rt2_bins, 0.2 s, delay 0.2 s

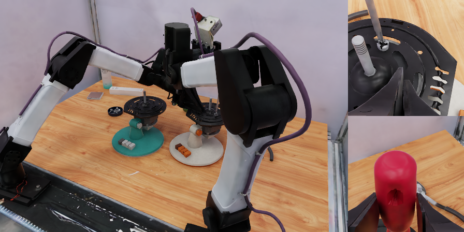R 375 -200 309, 82 -57 -1, -57 -82 0, 28. L 370 -142 155, -33 -94 -13, -94 33 -2, 0. Camera -369 -308 585, 81 28 -52, 33 -94 1

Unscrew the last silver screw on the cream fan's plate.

0 129 128 127 127 129 126 255 128 128 128 128 128 128 255
